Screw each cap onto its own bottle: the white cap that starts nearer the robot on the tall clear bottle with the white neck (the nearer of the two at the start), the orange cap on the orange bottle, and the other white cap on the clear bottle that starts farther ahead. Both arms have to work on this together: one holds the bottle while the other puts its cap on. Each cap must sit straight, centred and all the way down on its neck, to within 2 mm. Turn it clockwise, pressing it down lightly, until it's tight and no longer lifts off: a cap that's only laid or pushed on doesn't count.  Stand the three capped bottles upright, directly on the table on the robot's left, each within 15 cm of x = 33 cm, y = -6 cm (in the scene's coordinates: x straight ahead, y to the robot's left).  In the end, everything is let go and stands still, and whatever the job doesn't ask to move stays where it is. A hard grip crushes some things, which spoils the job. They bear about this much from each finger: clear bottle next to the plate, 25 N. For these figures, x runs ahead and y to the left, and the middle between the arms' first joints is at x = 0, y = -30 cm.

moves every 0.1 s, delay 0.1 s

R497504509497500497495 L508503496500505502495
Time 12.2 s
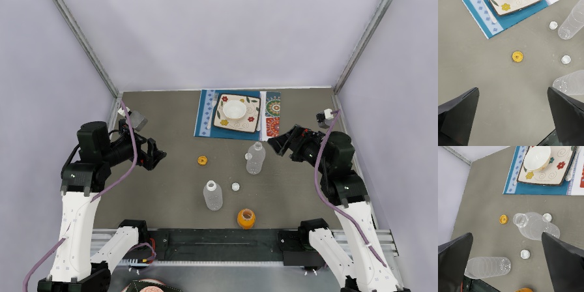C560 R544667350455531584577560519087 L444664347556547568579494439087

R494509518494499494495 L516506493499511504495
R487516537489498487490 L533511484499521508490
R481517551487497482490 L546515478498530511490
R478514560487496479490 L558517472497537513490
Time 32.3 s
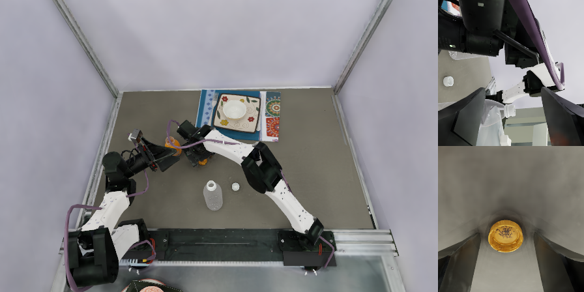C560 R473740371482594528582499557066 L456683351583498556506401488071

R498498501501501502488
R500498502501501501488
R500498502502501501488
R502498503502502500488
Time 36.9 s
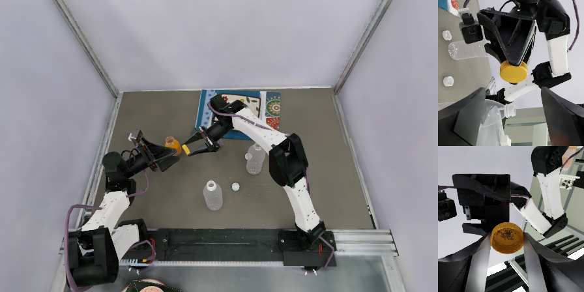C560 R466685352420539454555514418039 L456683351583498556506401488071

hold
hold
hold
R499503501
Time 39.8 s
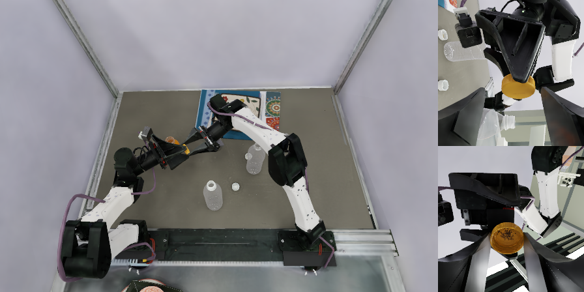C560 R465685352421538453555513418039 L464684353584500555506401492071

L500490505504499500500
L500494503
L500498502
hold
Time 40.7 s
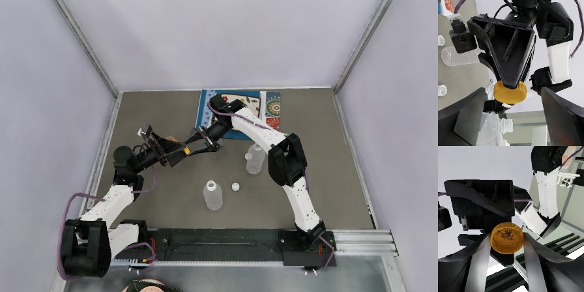C560 R465685352421538453555513418039 L465682355583498555505401488070

L500500500500500501488
L500501500500500501488
L500502499499500501488
L500502499499500501488
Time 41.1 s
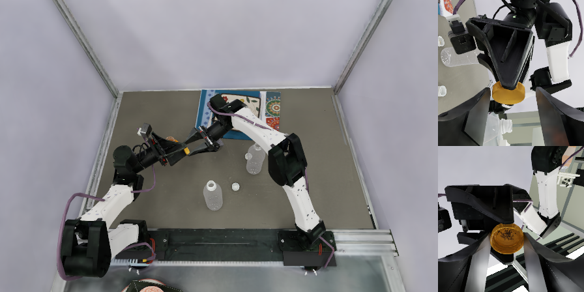C560 R465685352421538453555513418039 L465681355583498555505401488056

L500502499499500501488
L500501499500500501488
L500500499501500500488
R500502500 L500499499501500500488
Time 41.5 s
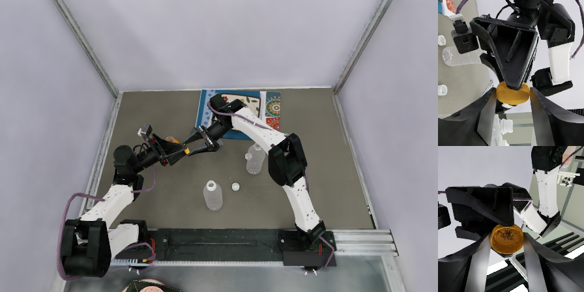C560 R465684352420538453555514418039 L465682355583499556506401489041

R500502500 L500498499501500500488
R500502500 L500498499501500500494
R500502500 L500498499501500500494
R500502500500501500514 L500498499501500500494
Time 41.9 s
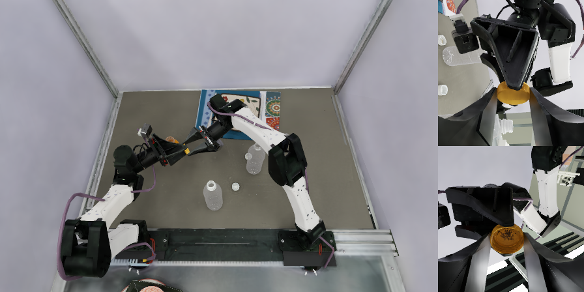C560 R465684352420537453555514418039 L465682355583499556506401489039

R500502500500501500511 L500498499501500500504
R500503500500501500509 L500498499
R500503500
R501503500
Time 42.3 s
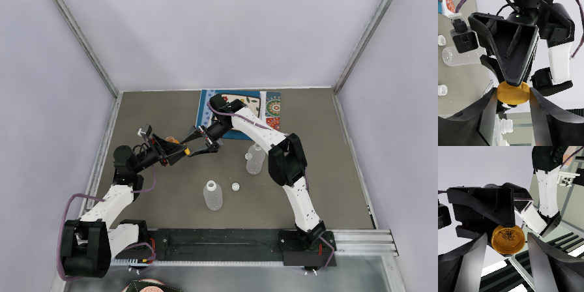C560 R465684352420537453555514418050 L465682355583499556506401489039

R501502499
R501502499 L497508502496497501500
R501502499 L493517505491494503500
R509502505 L486533511480488506500
R517502510 L480547517470483509500
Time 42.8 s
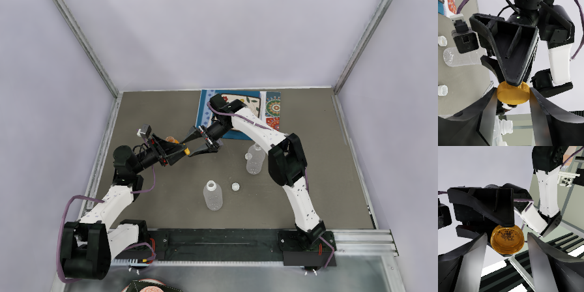C560 R465684352420537453555515418050 L464683355582501558507401491039

R525511516511499499536 L474556524460478512500
R530519521522497499536 L468560529453474514500
R519532516540495499527 L464558534447470516500
R507543509553494497500 L463558535442468516500
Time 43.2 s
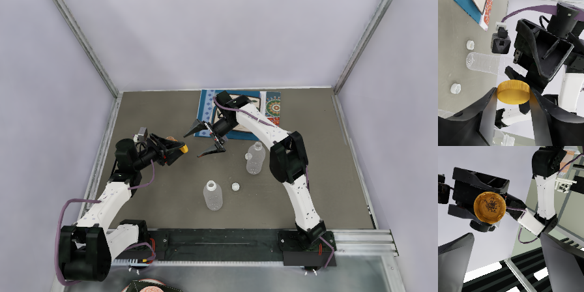C560 R472686358420541457555523420085 L459692363568527568515404523039

R494547507563494497500 L463552534440467517500
R485539508571494499500 L465545531439465516500
R479523516578495502500 L468538524439464516500
R477515523581496504500 L471532515440463515500
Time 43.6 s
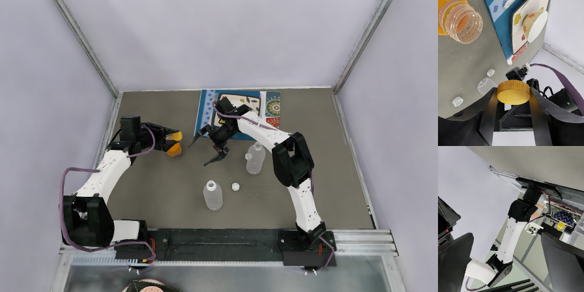C560 R473704356426562474563551442085 L450699380541567562515428568039

R478512528582497503500 L473529501442464515500
R478510532583498503500 L474526490444464515500
R479509534582497502500 L477527477449467514500
R480505536581496503500 L480526470454470513500
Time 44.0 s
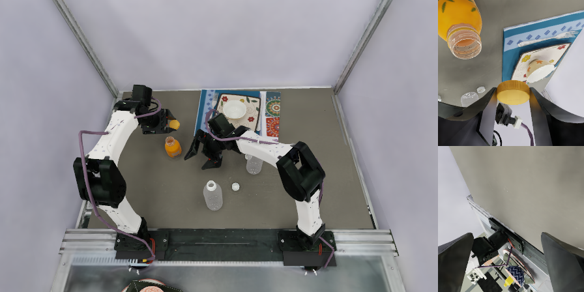C560 R468716355428568510568573492085 L445700392516592535497465593039

R480498540579494506500 L483528464462476511500
R481491542578493508500 L486528465469481509500
R482484544575492512500 L489523469477487506500
R484484542573491513500 L491517475484491504500
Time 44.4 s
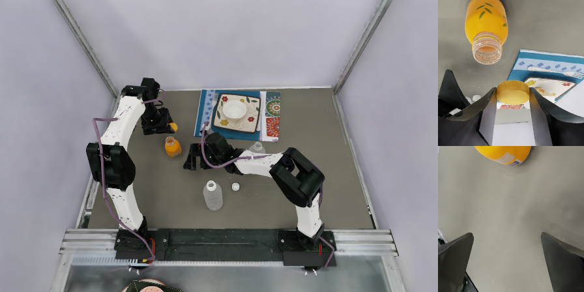C560 R465725360424553538565561545085 L443705389504599512480489597039

R489486536568491513500 L493512481488494503500
R492481530566492513500 L494510485490495502500
R491473529559494515500 L495510485491496502500
R488469525554495515500 L495509486491496502500
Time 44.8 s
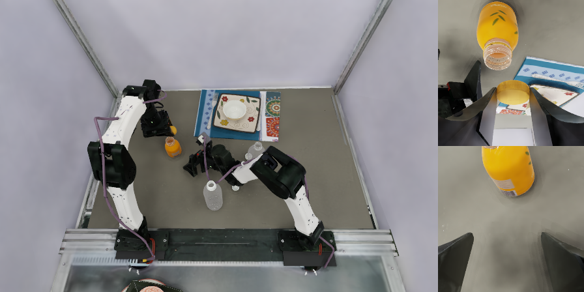C560 R461733368416526547553530579085 L442706387502600507477494597039

R488468522541498514500 L495510486491496502500
R485466520531500513500 L495509486491496502500
R487460516522501512500 L495510487491496502500
R492459512516502511500 L495509487491497502500
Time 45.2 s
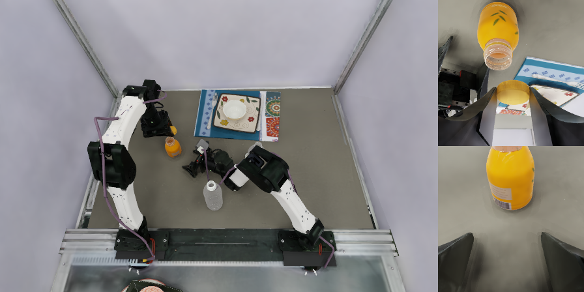C560 R457736373412508546547506588085 L442706387502600507477494597039

R498467508511502509500 L496509487491497502500
R500474506508503508500 L496510487491497502500
R501475506507503508500 L495511486491497502500
R501476506507503507500 L495512486491497502500
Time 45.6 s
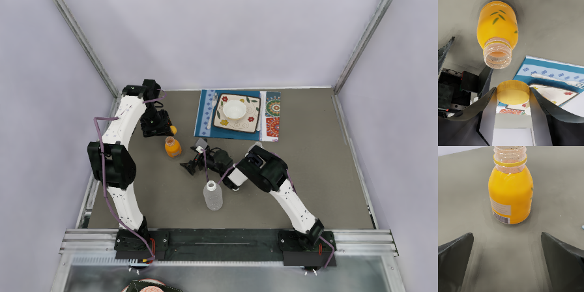C560 R456733374411503546546502589085 L442706387502600507476494597039

R501477506506503507500 L495512486491497502500
R501478505506503507500 L496512486491497502500
R501478505506503507500 L496512486491497502500
R501478506506503507500 L496512486491497502500
R501478506506503507500 L495512486491497502500
R501478506506503507500 L496512486491497502500
R501478505506503507500 L496511487491497502500
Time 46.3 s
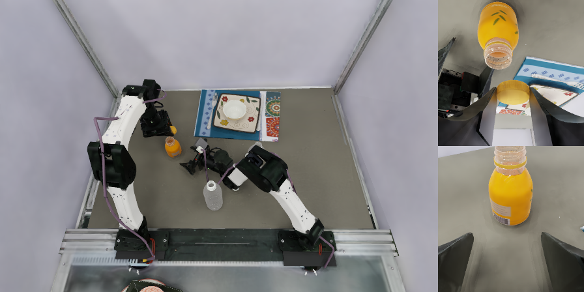C560 R456732374411502546546502589085 L442706387502600507476494597039

R501478505506503507500 L496511488492497502500
R501479505505503506500 L496511488492497501500
R501482505505503506500 L497510489493498501500
R501482505505503505500 L497509489493498501500
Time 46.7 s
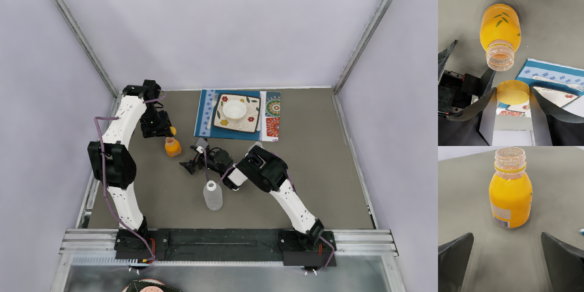C560 R456731374411500546546502589085 L442706386501600505476495597039

R502483505504503505500 L497509489493498501500
R502483506504503505500 L497509489493498501500
R502483505504503505500 L497509489493498501500
R501483505504503505500 L497509489493498501500
R501483504504503505500 L497509490494498501500
R502483505504503505500 L498508492495498501500
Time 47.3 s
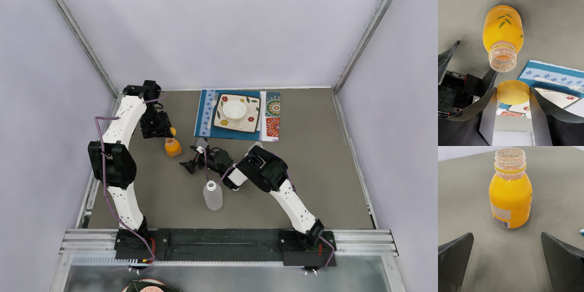C560 R456731374411500546546501589085 L441707385501600503475497597039

R502483505504503505500 L498506495496499501500
R502483505504503505500 L498504496
R501483505504503505500 L498503497
R501483505504503505500 L499501498
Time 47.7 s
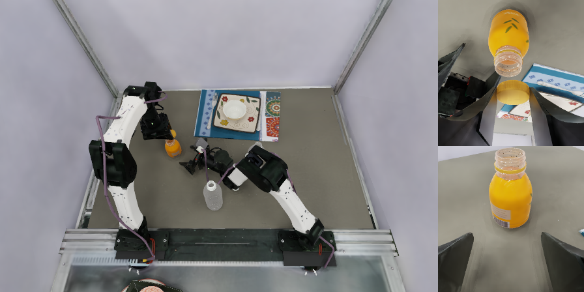C560 R456731374411500546546501589085 L441708384500600500474500597039

R501484505504503505500
R501486504503503504500
R501486504503502504500
R502487505503502504500
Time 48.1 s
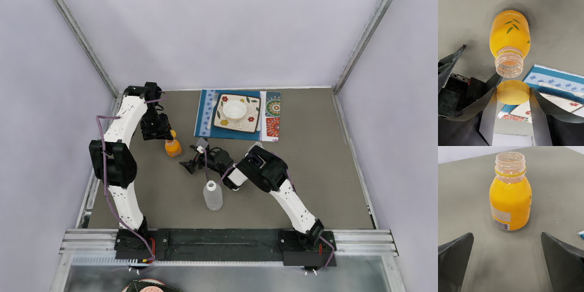C560 R456730374411499546546501589085 L441708384500600499474501597039

R502487505503503504500
R495488507503503504500
R488490510503503504500
R479493516503503504500
R473500518502503502500
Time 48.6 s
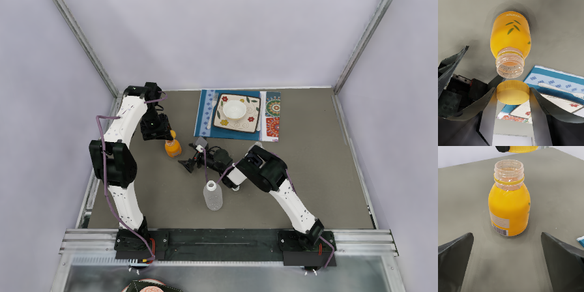C560 R454728376412495546546500589085 L441708384500600499474501597039

R471507517
R470511514
R475511511498502498500
R480511509498502498500
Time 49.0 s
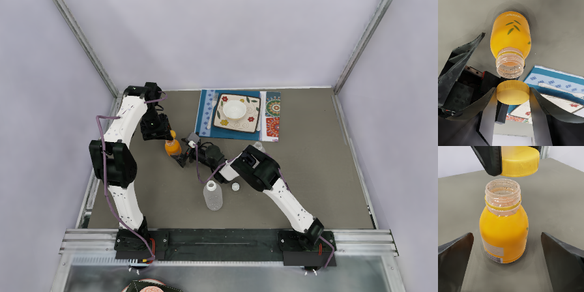C560 R445728382412492547547499588085 L441708383500600499474501597039

R487510506498502498500
R491508504498502498500
R494506501498502499495
R496503500499502499495
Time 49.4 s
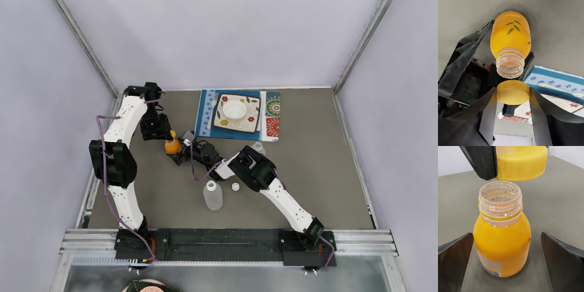C560 R441730385412493547547499588085 L441708383500600499474501597039

R497502499499502500495
R497502499499502500490
R497501499500502500495
R497501499500502500490
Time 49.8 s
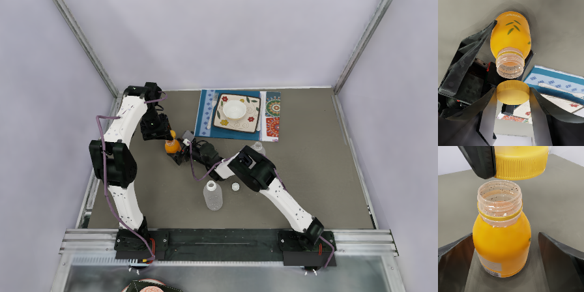C560 R441730385412494547547500588076 L441708383500600499474501597039

R497501499500502500490
R497501499500501500495
R498501499499502500490
R498501499499501500490
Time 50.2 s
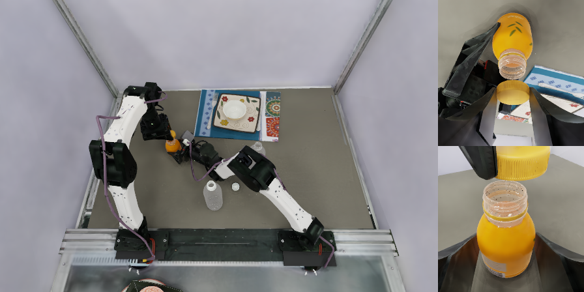C560 R441730385412494547547500588066 L441708383500600499474501597039

R499501499499501500495
R499501499500501500490
R499501499500501500495
R499501499500501500495
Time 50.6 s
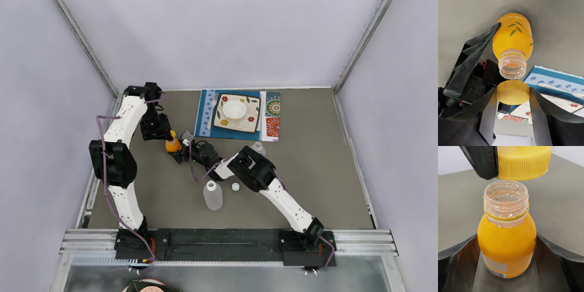C560 R440730385412494547547500588063 L441708383500600499474501597039

R499503499499501500495
R499505499500501500505
R499505499
R499505499
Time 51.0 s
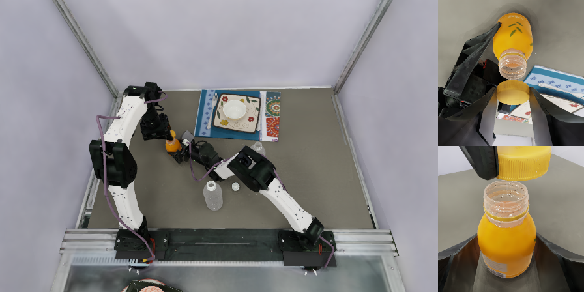C560 R440730385412494548548500588063 L441708383500600499474501597039

R500505499
R500505499
R500505499
R500505499
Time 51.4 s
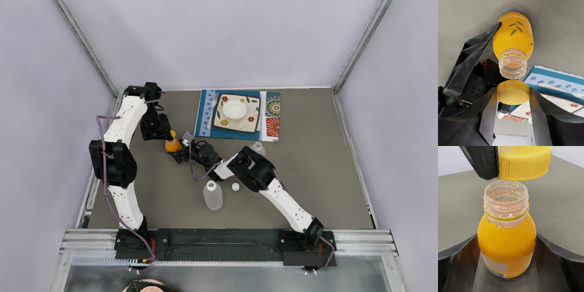C560 R440730385412493548548499588063 L441708383500600499474501597039

R500505499
R500505499
R500505499
R500505499
R500505499
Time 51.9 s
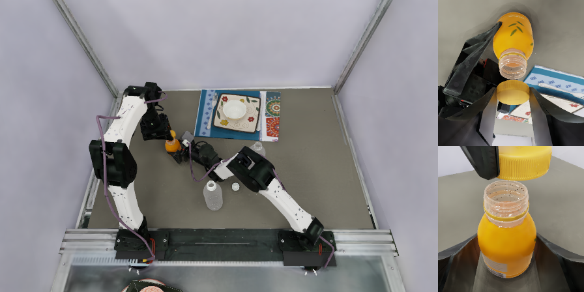C560 R440730385413493548548499588063 L441708383500600499474501597039

R500504499
R500505499
R500505499
R500504499
R500504499
R500504499
R500505499
R500505499
R500505499
R500504499
R500504499
R501504499
R500505499
R500504499
R500503499 L497502500
R500502500 L495504499
R500501500500500500500 L493507498
R500500500 L493510496
L493512497
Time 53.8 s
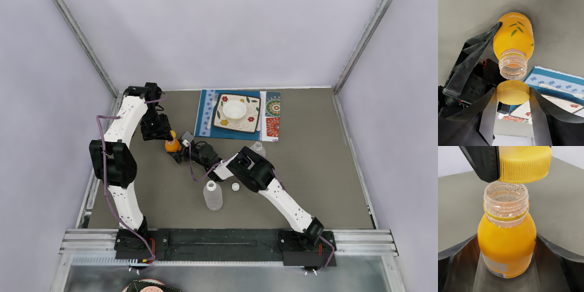C560 R440730385413493548549499587063 L441710383500600498474502597039

L493509499
L495504501503500499500
L496502501503501499500
L496500500503501499500
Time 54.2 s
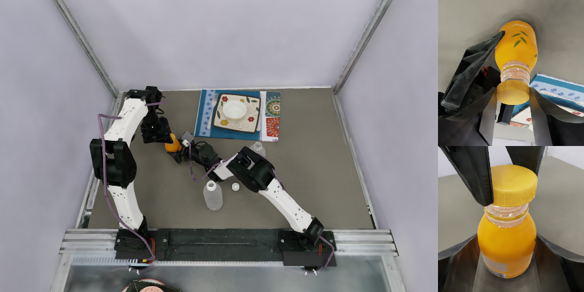C560 R440730385413492548549499587063 L440713383499600497473503596039

L497498499503501499500
L497497498
L498497498
L498497498
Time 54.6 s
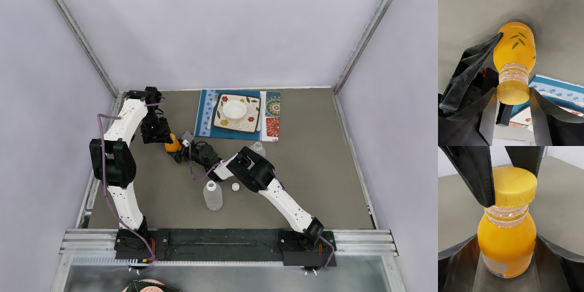C560 R440730385413492548549499587063 L439714383500600497473502596039

L498497498
L498497498
L498497498
L498497498
L498497499
L499497499
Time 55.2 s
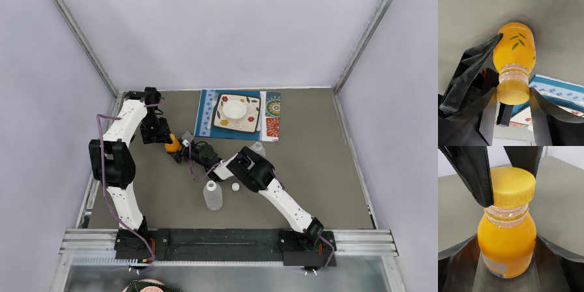C560 R440730385413492548549499587063 L439714383500600498473502596039

L500497500
L500497500
L500497500
L500497500
L500497500
L500497500
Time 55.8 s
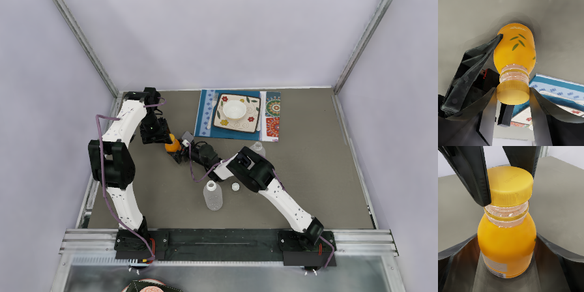C560 R440730385413492548549499587063 L439714383500600499474501597039

L501498500
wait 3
L501501500
L501504500
L501507500
L501509500
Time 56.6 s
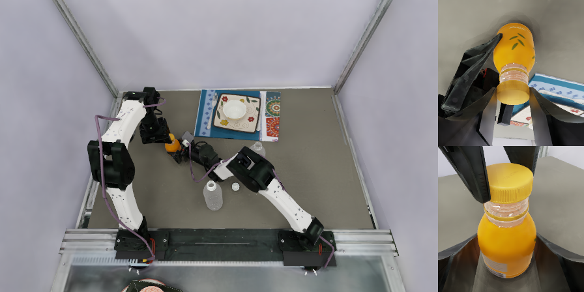C560 R440730385413492548549499587063 L439714382500600499474501597039

L501509501
L501510499
L501510499
L501507499
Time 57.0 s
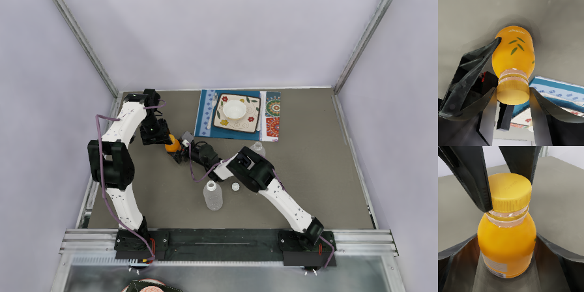C560 R440730385413493548549499587063 L438715383500600500474500597039

L501508500499509500500
L501509501498517500500
L501509501498524501500
L501509502498528501500
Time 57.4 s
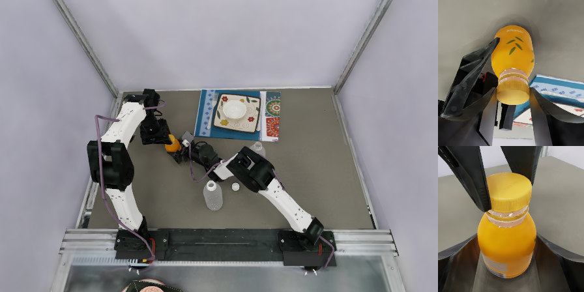C560 R440730385413492548549499587063 L438715383500600502481498598039

L501511502497530501500
L502513502496531501500
L502513502496531501500
L502514502496531501500
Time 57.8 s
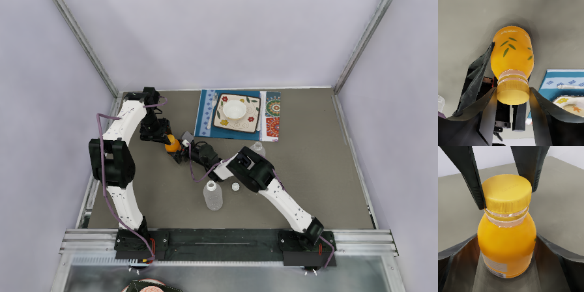C560 R440730385413492548549499587063 L438716384500600502507498600039

L502514502497531501500
L503514502497532501500
L503514502497532501500
L503515502496532501500
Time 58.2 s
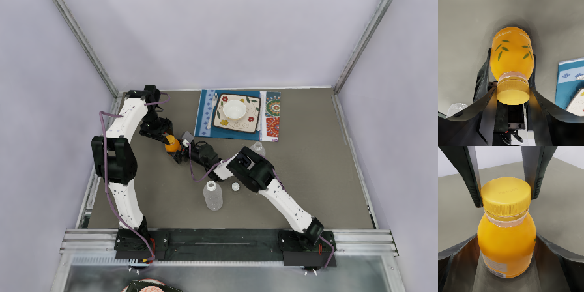C560 R440730385413492548549499587063 L438716384501600503534497594039

L502515503496532502500
L501515503497532502500
L502516502497532503500
L502516501497532503500
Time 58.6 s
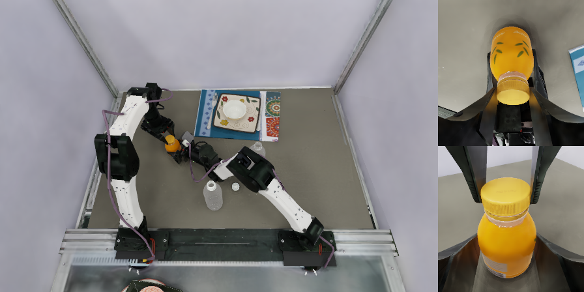C560 R440730385413493548549499587063 L439716385503600502559497581039

L502516502497533503500
L503516502496534503500
L503517501496534503500
L503517501496534503500
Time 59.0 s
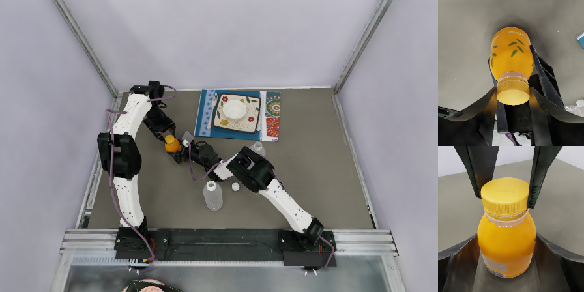C560 R440730385413493548549499587063 L439717386503600502578496562039

L503518501497534503500
L504520501497534503500
L504520500496534504500
L504522500496534504500
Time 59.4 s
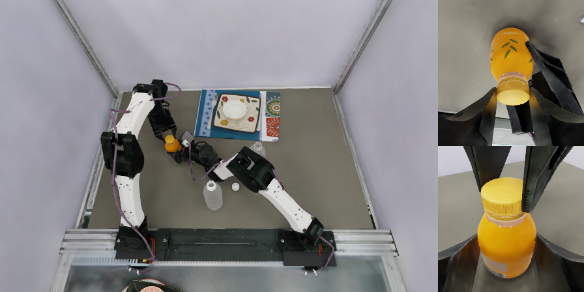C560 R440730385413493548549499587063 L439717386503600503592496538039

L500500500500500500500
L500500500500500500500
L500501500499496500500
L502501500
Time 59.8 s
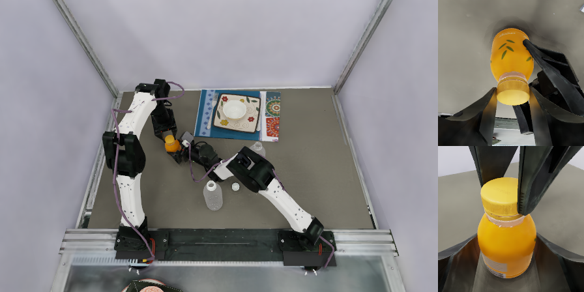C560 R440730385413492548549499587063 L440716386502600503596497526039

L501501500
L502499500
L503497500497499501500
L503494501496499502500
L504492501495499502500
R500502500 L500500500500500500500
R500504500 L500500500500500500500
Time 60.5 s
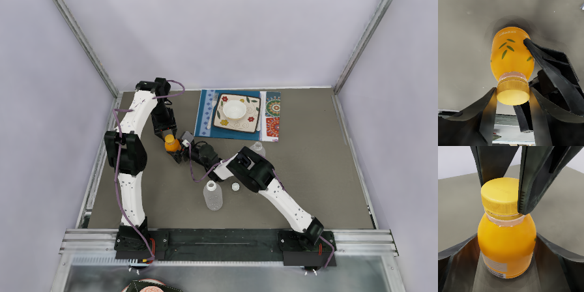C560 R440729385413491549549499587063 L440716386502600500596498526039

R500504500
L501496500
L501497500
L501497500
L503497501499500501500
L504497501
R500500500500500500524 L504497501499500502518
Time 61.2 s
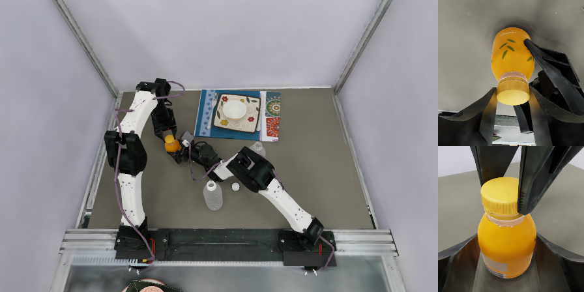C560 R440730385413492548549499587063 L440716386501600501596499526039

R500501501500500499524 L504498501499500502518
R500500500500500500519 L504500501499500501515
R500493501 L503503501
R500489501503500504500 L503504501
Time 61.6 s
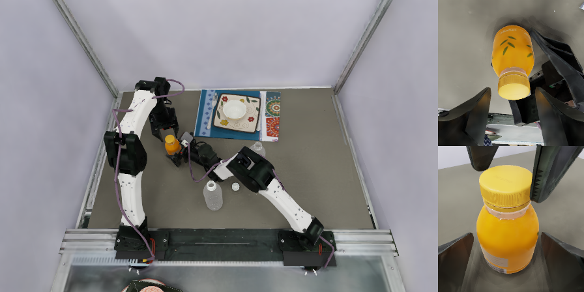C560 R440733385413497548548500587085 L440715386501600501596499526057

R500488501504500504500 L503504501
R500487501504500504500 L503504502
R509484497504500504500 L503494502
R518480492504501504500 L503484502
R537470481504501504500 L489475491499505500531
